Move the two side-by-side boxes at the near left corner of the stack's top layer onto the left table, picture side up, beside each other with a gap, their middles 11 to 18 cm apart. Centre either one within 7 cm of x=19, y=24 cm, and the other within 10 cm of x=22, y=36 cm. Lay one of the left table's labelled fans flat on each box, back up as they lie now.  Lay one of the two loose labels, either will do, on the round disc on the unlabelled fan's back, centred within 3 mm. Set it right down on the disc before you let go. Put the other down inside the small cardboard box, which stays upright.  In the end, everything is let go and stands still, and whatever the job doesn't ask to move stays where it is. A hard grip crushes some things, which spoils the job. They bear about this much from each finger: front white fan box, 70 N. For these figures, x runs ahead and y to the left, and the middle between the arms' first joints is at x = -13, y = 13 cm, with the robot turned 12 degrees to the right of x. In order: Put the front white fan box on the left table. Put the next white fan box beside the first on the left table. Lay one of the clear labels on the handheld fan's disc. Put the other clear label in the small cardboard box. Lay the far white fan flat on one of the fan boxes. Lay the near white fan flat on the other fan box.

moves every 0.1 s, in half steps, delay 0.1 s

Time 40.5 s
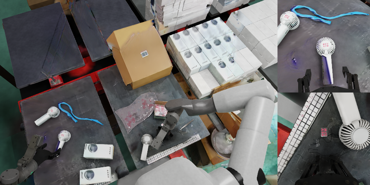C564 R532759308487597479416501554022e608652323 L393743295519576562596500471072e418691184

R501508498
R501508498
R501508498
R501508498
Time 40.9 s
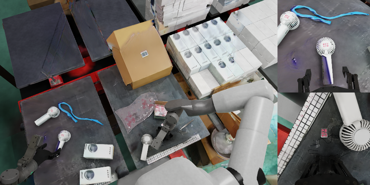C564 R532760308487597479416501554022e608652323 L393743295519576562596500471072e418691184

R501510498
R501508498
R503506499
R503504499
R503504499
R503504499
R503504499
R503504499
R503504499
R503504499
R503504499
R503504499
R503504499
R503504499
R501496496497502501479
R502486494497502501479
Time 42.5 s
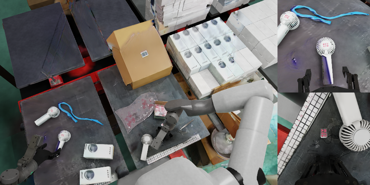C564 R532760308487597479416501554016e608653323 L393743295519576562596500471072e418691184

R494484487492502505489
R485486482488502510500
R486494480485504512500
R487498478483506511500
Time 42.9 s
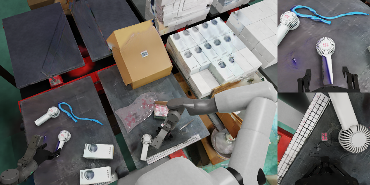C564 R530758305482594473417500555000e611653322 L393743295519576562596500471072e418691184

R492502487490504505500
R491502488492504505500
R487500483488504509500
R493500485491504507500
